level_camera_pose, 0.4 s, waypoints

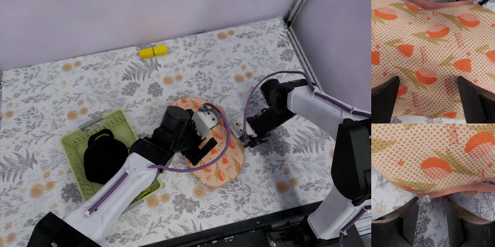R 184 745 211, -59 74 -32, -46 1 89, 38. L 38 704 199, 64 67 37, 56 -9 -82, 76. Camera 772, 0 94 34, 100 0 0
R546686303441574468454501589038 L510676300564567537556491418076

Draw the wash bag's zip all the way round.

R541686306447575461443502582038 L508679298562572533556489418076
